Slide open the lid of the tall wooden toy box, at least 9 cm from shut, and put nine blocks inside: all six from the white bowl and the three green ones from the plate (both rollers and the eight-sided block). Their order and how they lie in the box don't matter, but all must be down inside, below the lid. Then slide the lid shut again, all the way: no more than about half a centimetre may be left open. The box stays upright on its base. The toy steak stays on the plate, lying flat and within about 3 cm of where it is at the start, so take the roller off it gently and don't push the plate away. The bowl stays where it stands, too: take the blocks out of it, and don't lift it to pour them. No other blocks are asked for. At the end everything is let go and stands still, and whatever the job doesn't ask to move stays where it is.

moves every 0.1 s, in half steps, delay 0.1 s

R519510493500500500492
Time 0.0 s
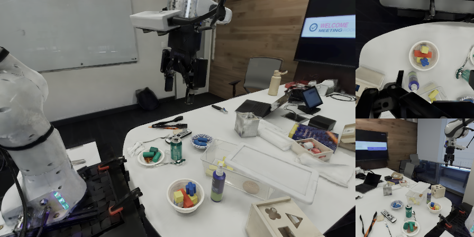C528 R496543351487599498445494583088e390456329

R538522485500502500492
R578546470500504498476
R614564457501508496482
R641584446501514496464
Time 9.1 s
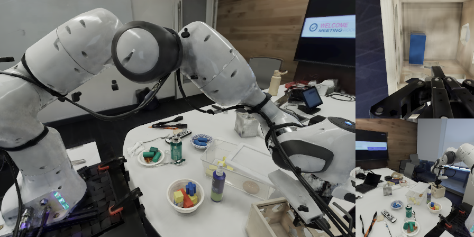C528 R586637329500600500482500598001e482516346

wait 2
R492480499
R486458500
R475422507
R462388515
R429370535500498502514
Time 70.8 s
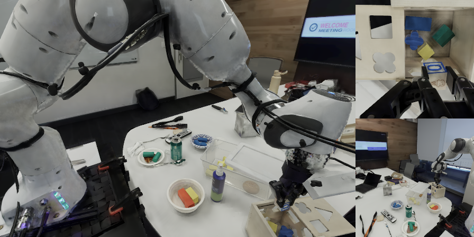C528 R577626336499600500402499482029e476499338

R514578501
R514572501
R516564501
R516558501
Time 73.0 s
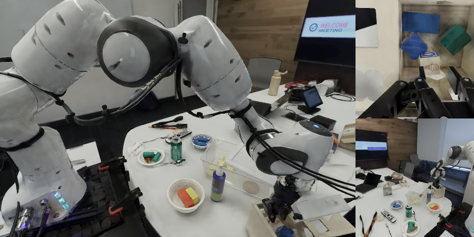C528 R577644337500600501402500481037e481510338

R499498496
hold
hold
hold
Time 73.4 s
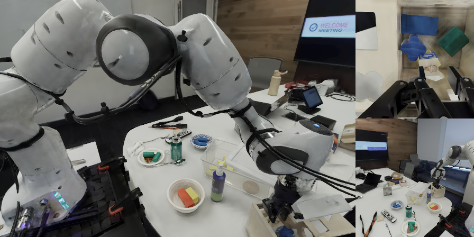C528 R577643337500600500402500482037e480510338

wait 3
R494478499
R488456500
R486420500
R484392501
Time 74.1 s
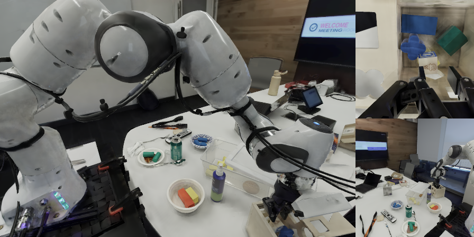C528 R577640337501600500402501482037e479506338

R465362510
R443344520
R408350543501510506507
R379362562501520508507
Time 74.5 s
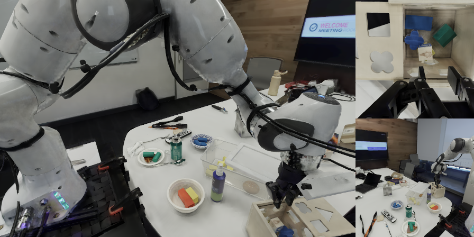C528 R576623338503600499402503483038e473495339

R352398579503540508514
R333426587503558506509
R321462589503576506514
R321486587504588501508
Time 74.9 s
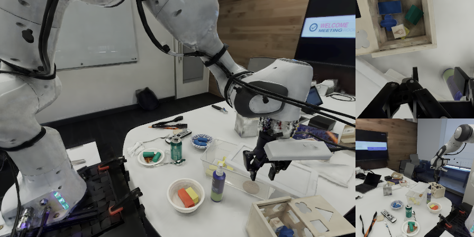C528 R558608349500600498400500503054e460477343

R326518584504596499513
R334538581504600497507
R347566574504598497505
R358586570504596497500
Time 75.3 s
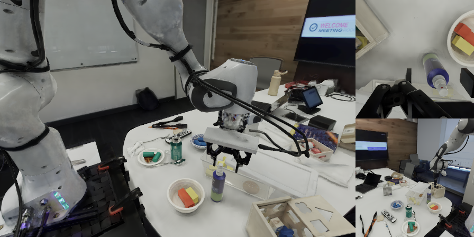C528 R533611362499600498413500549068e449468350

R383612560504584497500
R401632550504572497500
R433644536504550497500
R458654526502532498500
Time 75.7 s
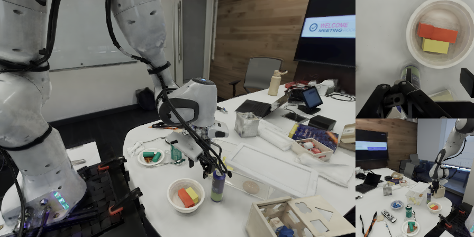C528 R511629372500600499442500581069e450471357

R483634519502518500500
R499612516502510500500
R515574516502506500500
R523544514
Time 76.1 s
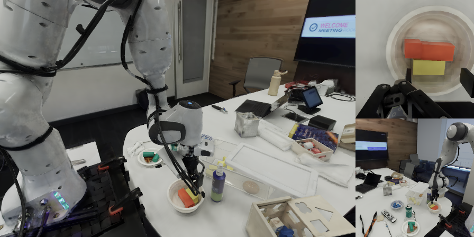C528 R506644372500600499446501584069e459479361

R525524514
R525514514
R521510513
R518512511
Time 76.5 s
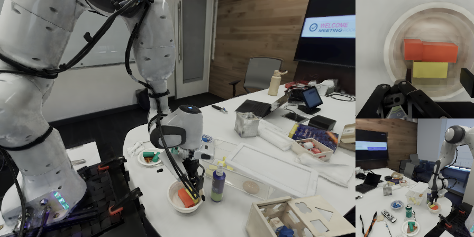C528 R507647373500600499447501585069e461482362

R514512510
R509512504
R504508501
R502504498
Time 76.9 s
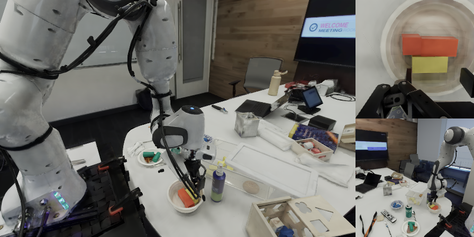C528 R509648374500600500449500586069e462483363

hold
R500496498
R498496500
R498496500
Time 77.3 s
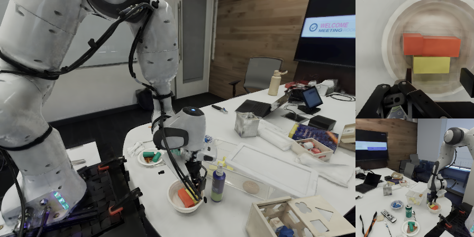C528 R509649374500600500448500585069e463484362

R498496500
R498496500
R498496500
R498496500
R498496500
R498496500
R498496500
R498496500
R498496500
R498496500
R496496499
R496498499
R494498499
R494498499
R496498499
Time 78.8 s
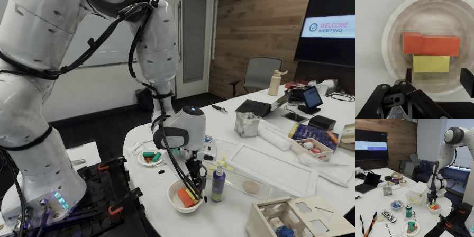C528 R509648374500600500448500585069e463484362

hold
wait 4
R509518503500498500500
R517534505500494500500
R519554505
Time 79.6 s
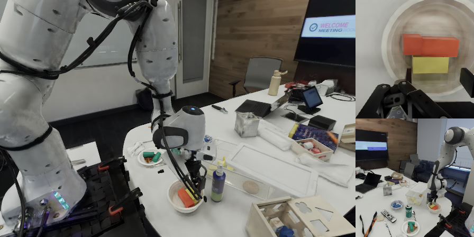C528 R509648374500600500448500585069e463484362

R519574505
R517582503
R515580503
R512558500
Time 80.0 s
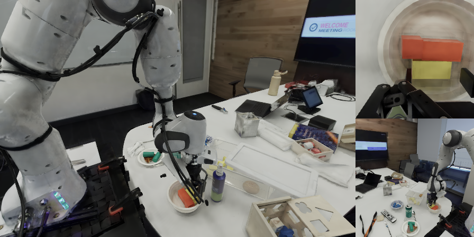C528 R508654374498600499446500584069e466488363

R508536499
R510522500
R513516502503498495500
R514514501503498495500
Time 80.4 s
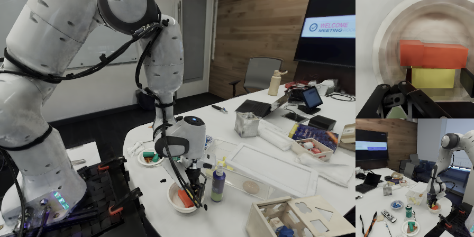C528 R508658374497600499446500584069e468491364

R514514500503498495500
R514514500503498495500
R514514500
R512516500
R508514501
R506512501500500498460
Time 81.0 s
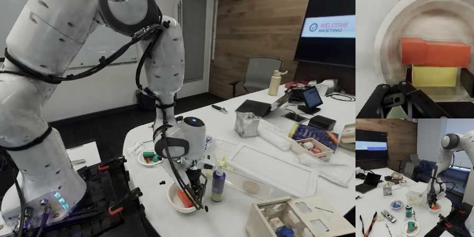C528 R509659374499600500446499584069e469492363

R502508502500500498460
R502502502500500498460
R500500502500500500460
R500500502498500500460
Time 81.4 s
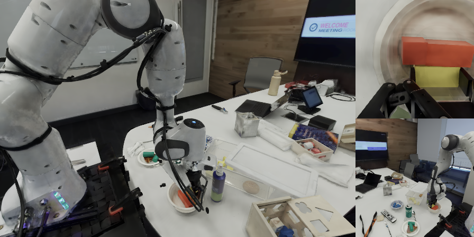C528 R509659374500600500445499584059e470493363

R500500500498502500460
hold
hold
hold
hold
